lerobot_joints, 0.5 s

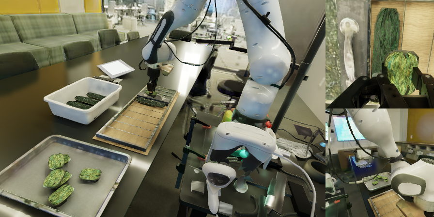R joints -12 32 -10 -122 10 153 -37, 521 -218 100, -1 -1 -100, -14 99 -1, 39. Camera 123 716 586, 28 -82 -50, -92 -38 12
{"j1.pos": -12.1, "j2.pos": 32.0, "j3.pos": -9.6, "j4.pos": -121.8, "j5.pos": 9.6, "j6.pos": 152.6, "j7.pos": -36.6, "grip.pos": 44}

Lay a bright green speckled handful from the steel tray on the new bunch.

{"j1.pos": -13.4, "j2.pos": 34.3, "j3.pos": -9.0, "j4.pos": -118.4, "j5.pos": 10.6, "j6.pos": 151.5, "j7.pos": -37.0, "grip.pos": 0}
